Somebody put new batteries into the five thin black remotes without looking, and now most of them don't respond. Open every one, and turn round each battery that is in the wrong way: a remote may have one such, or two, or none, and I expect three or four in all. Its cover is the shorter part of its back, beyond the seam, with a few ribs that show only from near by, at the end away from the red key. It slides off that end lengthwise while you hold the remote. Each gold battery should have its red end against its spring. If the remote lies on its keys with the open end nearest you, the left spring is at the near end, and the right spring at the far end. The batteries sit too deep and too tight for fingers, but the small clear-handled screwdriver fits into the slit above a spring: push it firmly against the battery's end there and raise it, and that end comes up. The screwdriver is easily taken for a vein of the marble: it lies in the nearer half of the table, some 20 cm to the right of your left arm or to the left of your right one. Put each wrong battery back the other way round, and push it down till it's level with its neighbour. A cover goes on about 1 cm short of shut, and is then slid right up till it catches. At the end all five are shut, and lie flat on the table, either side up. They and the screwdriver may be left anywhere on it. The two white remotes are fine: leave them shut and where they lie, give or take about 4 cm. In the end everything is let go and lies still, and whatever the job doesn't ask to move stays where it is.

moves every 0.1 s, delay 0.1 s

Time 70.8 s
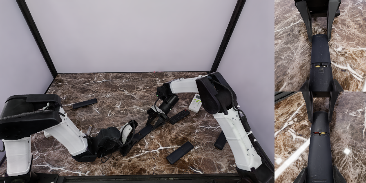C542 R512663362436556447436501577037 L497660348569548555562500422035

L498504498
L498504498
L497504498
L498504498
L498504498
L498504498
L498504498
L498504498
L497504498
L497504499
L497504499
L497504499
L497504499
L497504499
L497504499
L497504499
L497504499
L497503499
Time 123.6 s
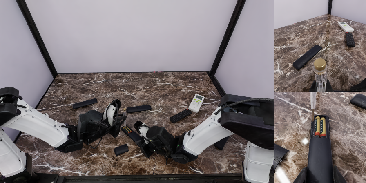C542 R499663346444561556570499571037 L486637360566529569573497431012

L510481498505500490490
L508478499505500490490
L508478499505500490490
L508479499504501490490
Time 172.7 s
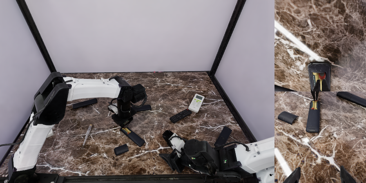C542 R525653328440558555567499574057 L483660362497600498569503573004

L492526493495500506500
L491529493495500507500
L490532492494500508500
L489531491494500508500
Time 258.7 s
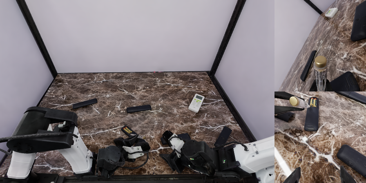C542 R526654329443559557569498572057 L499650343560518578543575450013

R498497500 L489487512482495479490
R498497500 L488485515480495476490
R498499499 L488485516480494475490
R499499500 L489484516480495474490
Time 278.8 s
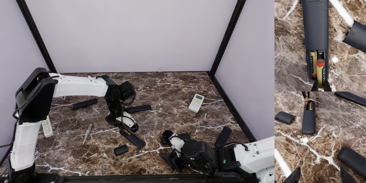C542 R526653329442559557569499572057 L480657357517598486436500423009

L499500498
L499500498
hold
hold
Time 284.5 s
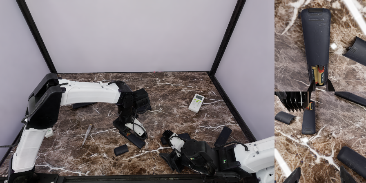C542 R526653329442559557569499572057 L485656352499600500437499422017

hold
L501503499499500500490
L501505498498500500490
L502508498498500500495
L502510497497500500500
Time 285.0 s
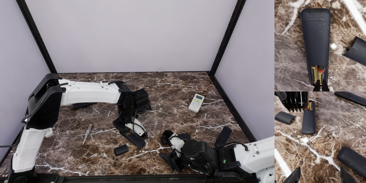C542 R526653329442559557569499572057 L485657352498600500437499422004

L501512496497500501500
L499514495496500501500
L498515494496500502500
L496516494496500502500
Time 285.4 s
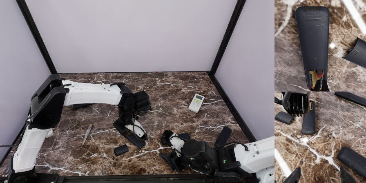C542 R526653329442559557569499572057 L484659352496600498437496422004

L495517493496500503500
L494519492495500503500
L492523492495500504500
L491525491494500505500
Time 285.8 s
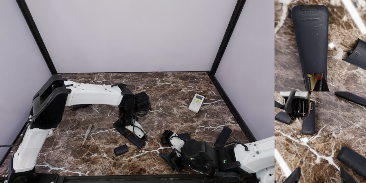C542 R526653329442559557569499572057 L484661351495600497437495422004

L490526491494500505500
L489529490494500506500
L489530490494500506500
L488530490494500507500
L489529490494500506500
L489528490494500506500
L492522492495500504500
L496515494496500502500
L499508495497500500500
L502501497498500498500
L503494498499500497500
L505487499500500495500
L500481503503500497500
L495476508507501499500
L495476508507501499500
L496478507506501499500
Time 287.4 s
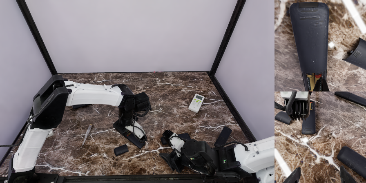C542 R526653329442559557569499572057 L483660352494600500437496422004

L498482504504500498500
L499485503503500498500
L500486502502500498500
L501486502502500497500
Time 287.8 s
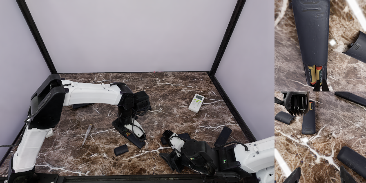C542 R526653329442559557569499572057 L482658353493600502437497422004

L501487502502500497500
L501490502
L500496501
hold
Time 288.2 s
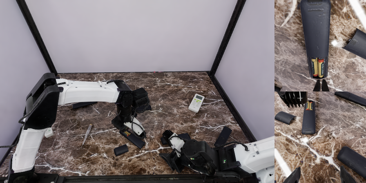C542 R526653329442559557569499572057 L483654354497600504437501422004

L499505500
L499505500
L499505500
L499505499
L499505499
L498504499
L498504499
L498504499
L498504499
L499504499
L499503500
L500502500
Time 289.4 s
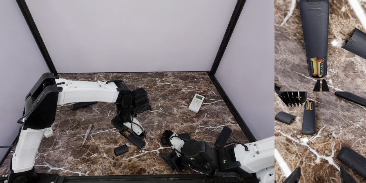C542 R526653329442559557569499572057 L482654353496600504437500422004

L500502500
L501502500
hold
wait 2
L501498501
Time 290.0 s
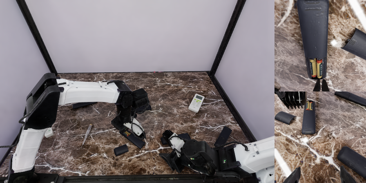C542 R526653329442559557569499572057 L482655353495600503437499422004

L501498501
R500500500500500500507 L508491503503496495540
R500500500500500500507 L514484506505491489540
R500500500500500500505 L519479507508484480540
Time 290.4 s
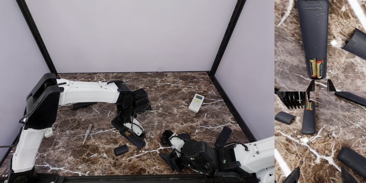C542 R526653329442559557569499572063 L483655353496600504438500421043

L524474508511477471521
R492497501501498502500 L524466504512470460515
R483494502501496504500 L530459503512465451500
R470496508501495503500 L528460498508464444500
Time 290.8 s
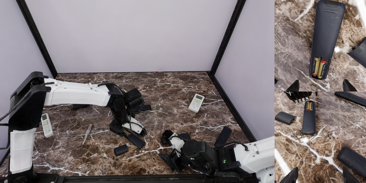C542 R525653329442558556569499573064 L482653352515598514461519410064

R458498515501494503500 L529462496505464441500
R448497522501495504500 L527465493501468439500
R444498525502494505500 L527464493498470439500
R446501525502495505500 L527463493496475439500
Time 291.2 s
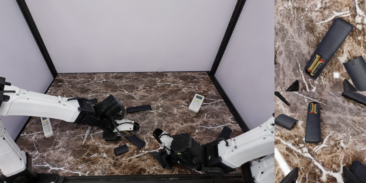C542 R514657334441560554566498575064 L480653347547584527503529404064

R450506526502496504500 L526459493495478440500
R461509521501497503500 L524460492495483443500
R471511517501498503500 L521459491495486445500
R481508512501498502500 L516469489496490454500
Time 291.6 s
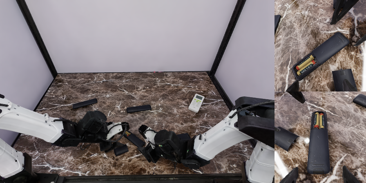C542 R502662340440560553565498576064 L480654342570563534532515406064

R486507510 L511481487496493463500
R489501508 L511489487498497473500
R492499506 L511488488501498478500
R495499504 L512490493503499482500
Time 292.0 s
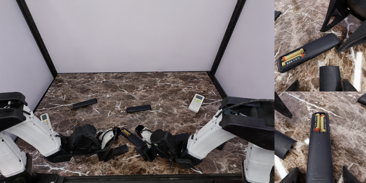C542 R500664342439559553565499576064 L479660336578553533538502408064

R496499503 L510497496503499487500
R495499503 L506500500502499491500
R496499503 L504500501501499494500
R496499503 L501500500501499497500
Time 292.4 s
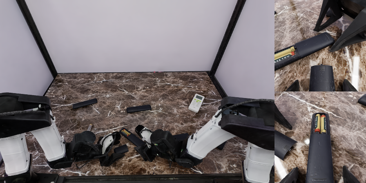C542 R499664342438559553564499577064 L481663335582547534538500407064

R497499502
R498499501
L498500499
L498500499
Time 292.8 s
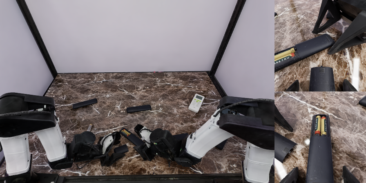C542 R499664343438559552564499577064 L481663335582546534538500408064

L498500499
L498500499
hold
hold
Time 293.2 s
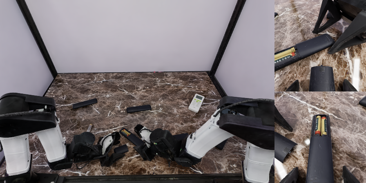C542 R499663343438558552564499577064 L481663335582545535539500408064

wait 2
L500499499
L499497499500502500500
L499497499
L499498499
L500498499
L500497499
L500498499
L501498499
L502498500
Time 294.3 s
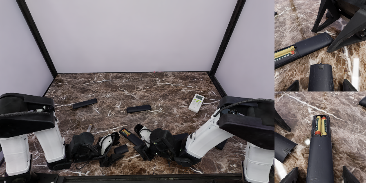C542 R499663343438558552564499577064 L480663334582546533538500407064

L502498501
L501498502
L501498502
L501498502
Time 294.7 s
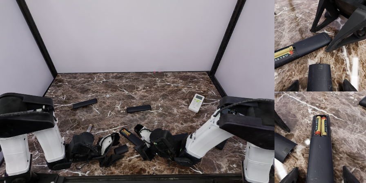C542 R499663343438558552564499577064 L480663334583546532537500407064

L501498502
L501498502
L501498502
L501498502
L501498502
L501498502
L501498502
L501498502
L501498502
L501498502
L502498501
L502498501
L502498500
L502498500
R500500500500501500460 L502498500500500499466
R500500500500501500460 L502498500500500499466
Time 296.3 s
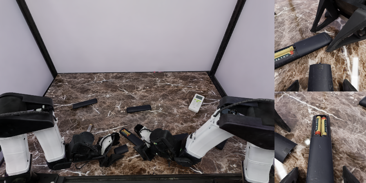C542 R499663343438558552564499577050 L480663334583546533537500407052

R500500500500501500460 L501498500500500499479
R500500500500501500463 L501498500500500499495
R504500497498499495463 L501498500500500499495
R509501493497497491463 L501498500500500499495
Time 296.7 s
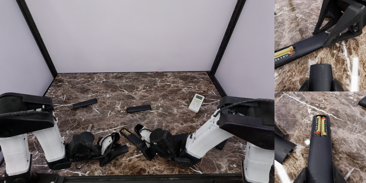C542 R499663343438558553564499577037 L480663334583546533537500407036

R516496493497490483490 L501498500500500499505
R525493492496483475490 L501498500
R527485495496474470490 L501498500
R526479496496468467490 L501498500
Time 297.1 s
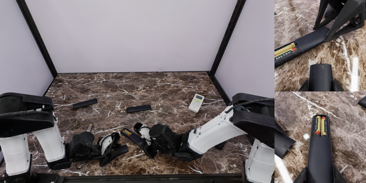C542 R502659344444568547557491582037 L480663334583546533537500407036

R524475494494460467490 L501498500
R524475489491454468490
R526478485487447471490 L498501499499500502500
R528480482483442474490 L495505497498500505500
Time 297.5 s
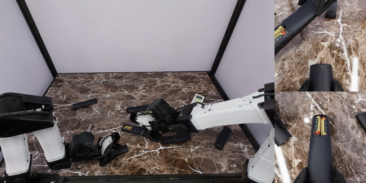C542 R504646350450582529525481595037 L481662334583546533537500407036

R524488484479439483490 L496497497498500504500
R521498485475437491490 L497490498498500503500
R519511488474442501490 L495490501498497504500
R516516491473447511490 L492495503497493507500
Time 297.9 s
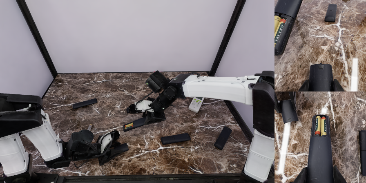C542 R507642359455589495475493597037 L481656334583544533537500407036

R513521490475456521490 L492499508496487509500
R510522492476462529490 L493501513496481510500
R511525491478472530490 L506498514496479508500
R509524493480480530490 L515498515496478507500
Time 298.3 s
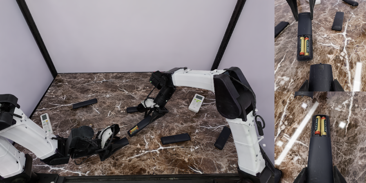C542 R511654365449578464444501583037 L482650338578546543548500413036

R508520493483488524490 L524501518497482505500
R506516494485493519490 L528505520497487504500
R505511490488496512490 L525520527497490505500
R506510488490498506490 L523528531498493504500
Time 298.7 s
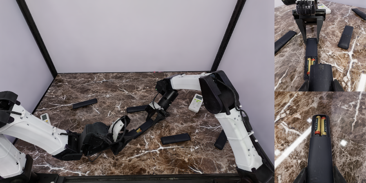C542 R512662367438563453437496578037 L494645343573544552559499419036

R506506487492499503490 L512534524498495505500
R506504487492499501490 L503536518497496506500
R506504487492499500490 L499524507498498504500
R506504487492499500490 L502513503
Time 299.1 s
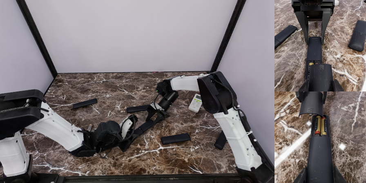C542 R512662368437561452436495577037 L497654349567550555563501422036

R506504486491500499490 L502507502
R506504487492500499490 L502506502
R506504487492500499490 L501508502
R506503487492500499490 L500508502
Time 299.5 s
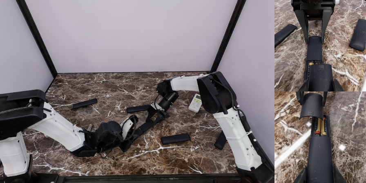C542 R512663367436560451437495577037 L497654349568549555563501422036

R505502488493500498490 L500507501
R503501491495500498490 L499505501
R502500494497500499490
R501500497
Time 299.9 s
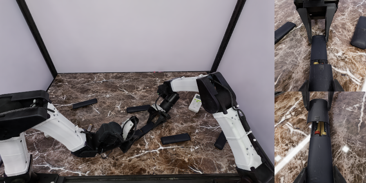C542 R514663365437558448436499577037 L497656349567550555563501422036

R500500498
hold
hold
hold
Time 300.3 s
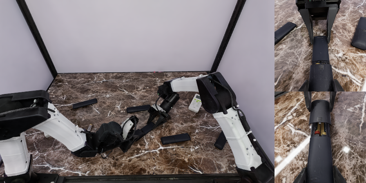C542 R514663364437558448436500577037 L497656350567550555563500422036

L500503500500500500490
L500506500
L501508501
L501508501
L501507501
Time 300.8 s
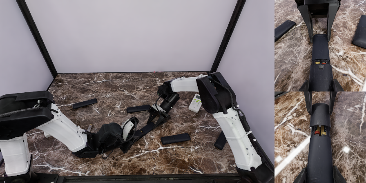C542 R514663364437558448436500577037 L497658350567551555563501423036

L501505501
L502506501
L501506501500499499490
L501504500
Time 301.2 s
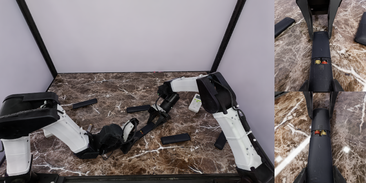C542 R514663364437558448436500577037 L498660350567550555563500423036

L500503500
L499502500
L499502500
L499502499
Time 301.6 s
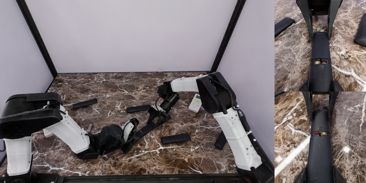C542 R514663364437558448437501577037 L498661351567549555564499423036

L499502499
L499502499
L499502500
L499502500
L499502499
L499502499
L499502499
L499502499
L499502499
L499502499
L499502500
L498502500
L498502500
L499502499
L499502499
L499502499
L499502499
L499502499
L499502500
L498502500
L498503499
L498505497500501501490
L498505497
L497505498
L497505499
L497505499
L497505498
L497505498
L497504498
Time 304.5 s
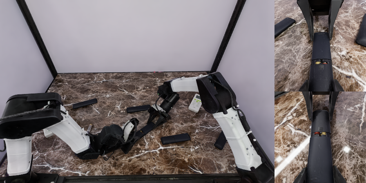C542 R514663364437558448437501577037 L498661351567549556564499423036

L497504498
L497504498
L497504498
L497504498
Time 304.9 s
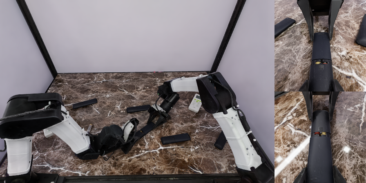C542 R514663364437558448437501577037 L498661351567549556564499423036

L497504498
L498504499
L498504499
L498503499
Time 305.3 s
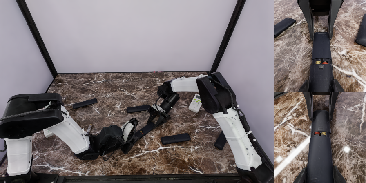C542 R514663364437558448436501577037 L498661351567549556564500423036

L498503499
L498503499
L498503499
L498503499
L498503499
L498503499
L498503499
L498503499
L498503499
L499503499
L497507499499500503490
L496510499499501504490
L496513499498501505490
L496514498498501506490
L498513500498501505490
L500511504498501504490
L502510507498501503490
L503510507498501503490
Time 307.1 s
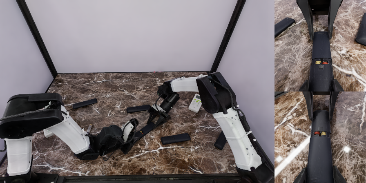C542 R514663364437558448436501577037 L498661351567549555563500423036

L505509510499501503490
L506507512
L506505514499500502490
L506505514
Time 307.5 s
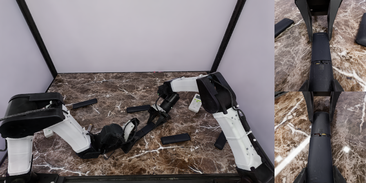C542 R514663365437558448436500577037 L499661351568549554562500422036

L507504516500499501490
L508502518
R499500498 L509501521500498499490
R498500498 L508501520
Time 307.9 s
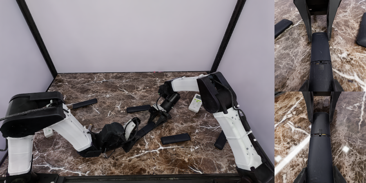C542 R515663366437558449437500578037 L500661353568550553561501421036

R497500496 L509500522501498498490
R496500495 L510499523501498498490
R495500495 L511498526501497497490
R494500494 L510498525501497498490
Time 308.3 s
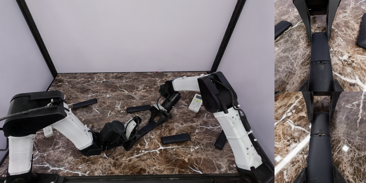C542 R516663367436558450438500578037 L501661354569550552560500420036

R493500492 L511497526501497497490
R492500491 L511496527502497497490
R491500491 L512495530502496496490
R491500490 L509495527502496496490
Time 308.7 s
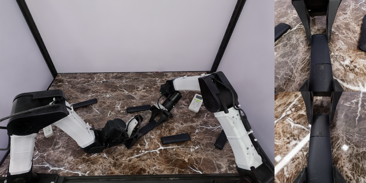C542 R517663368436559450438500579037 L502661356570550551559500419036

R490500489498497501490 L510494529502496496490
R489500488498497501490 L511492531503495495490
R489500487498497501490 L513491534503495495490
R488500486498497501490 L512491532503495495490
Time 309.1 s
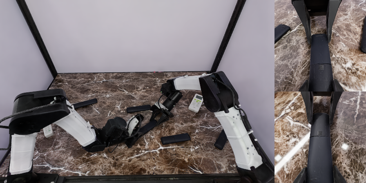C542 R518663369436560451439500579037 L503661357570550551558500419036

R487500484498496502490 L512490534503495495490
R485500483497496502490 L513489536504495494490
R485500482497496502490 L514488538504495494490
R484500481497495502490 L500500500500500500490
